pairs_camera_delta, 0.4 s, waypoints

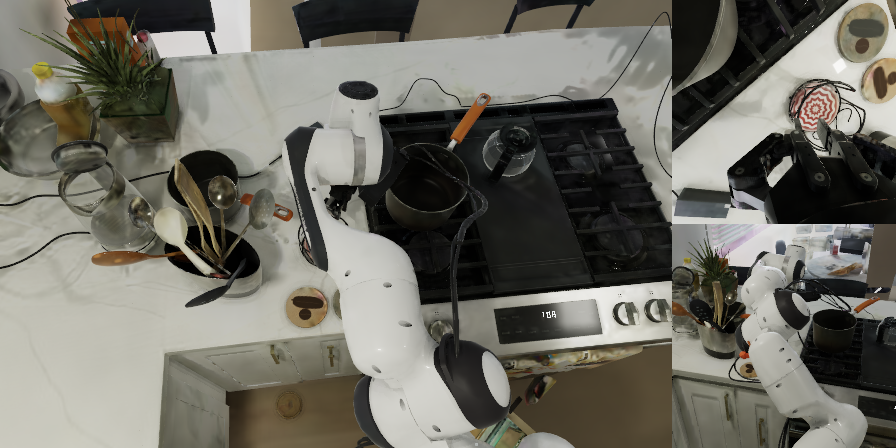R 8 -32 1040, -8 57 82, -53 67 -52, 27. Camera 1031, 0 -46 -89

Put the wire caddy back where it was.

position x=+0 y=+16 z=+37 rotation rx=+0.5 ry=+0.0 rz=-0.7 grip=+1
